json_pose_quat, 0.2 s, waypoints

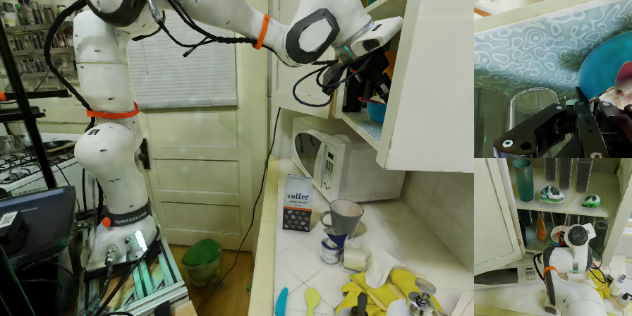R 618 -376 416, 52 -35 -78, 74 64 21, 7. Camera 6 -685 529, 44 82 -37, 88 -48 -4
{"arm": {"position": [0.618, -0.376, 0.416], "rotation": [0.329, 0.421, 0.845, -0.042], "gripper": 0.007}}

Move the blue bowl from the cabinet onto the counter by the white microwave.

{"arm": {"position": [0.613, -0.372, 0.417], "rotation": [0.321, 0.422, 0.847, -0.041], "gripper": 0.000}}
